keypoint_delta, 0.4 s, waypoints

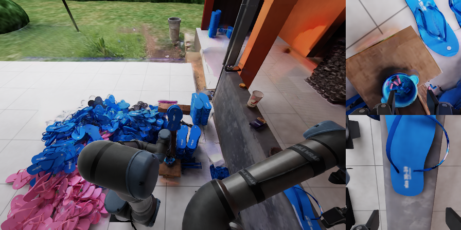R 559 566 14, 0 97 -25, 100 0 1, 88. L -34 983 424, 0 100 -1, -83 0 56, 46. Camera 1205, 2 76 65, 100 -2 0

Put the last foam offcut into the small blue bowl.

R501500501498499499498499499 L454439480465500522535500476
